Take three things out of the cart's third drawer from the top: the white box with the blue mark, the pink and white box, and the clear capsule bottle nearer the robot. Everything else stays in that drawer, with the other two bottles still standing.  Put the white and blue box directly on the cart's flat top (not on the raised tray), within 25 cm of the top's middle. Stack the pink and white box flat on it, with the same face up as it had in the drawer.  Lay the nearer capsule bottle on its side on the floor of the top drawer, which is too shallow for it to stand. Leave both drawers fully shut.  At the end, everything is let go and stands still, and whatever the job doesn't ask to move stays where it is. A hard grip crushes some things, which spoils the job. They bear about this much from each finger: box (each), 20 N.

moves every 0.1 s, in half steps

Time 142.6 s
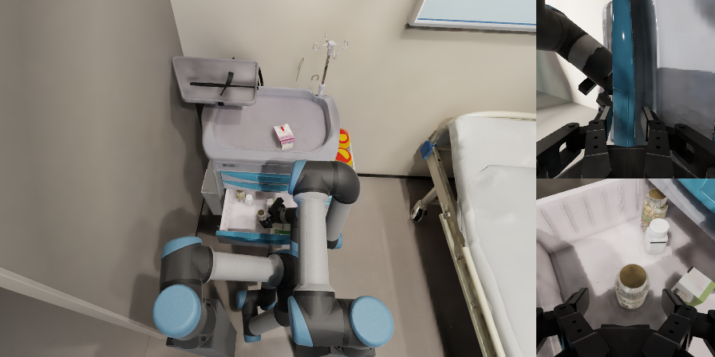C555 R506822415442573536554501584080 L514827380504443582503582557034

hold
hold
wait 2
R493520510
R473558531
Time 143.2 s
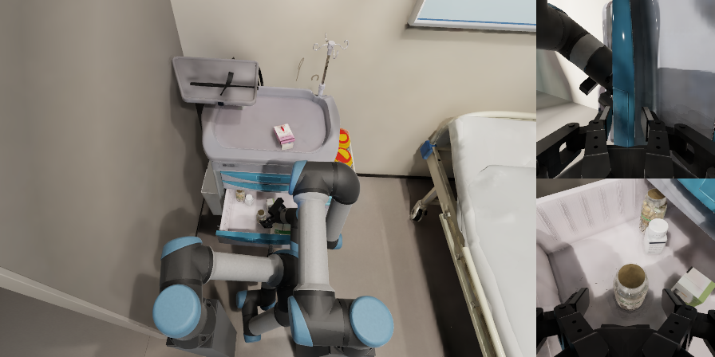C555 R505824417442572537554501584080 L514827380504443582503582557034

R454594546502500501500
R454588540
R473550519
R491514503
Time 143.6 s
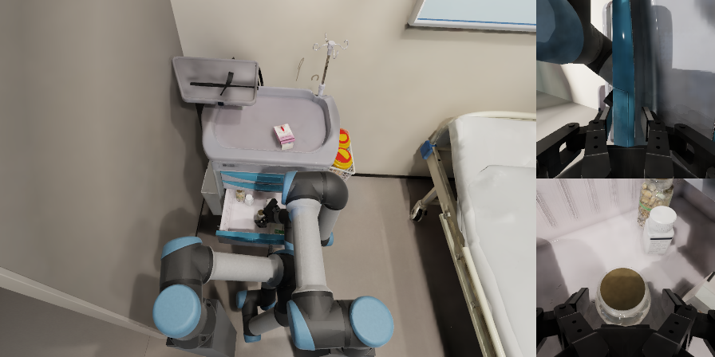C555 R499836423442572538554500584080 L514827380504443582503582557034

R497502497
R497502497
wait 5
R500500500500500500460
R500500500500500500460
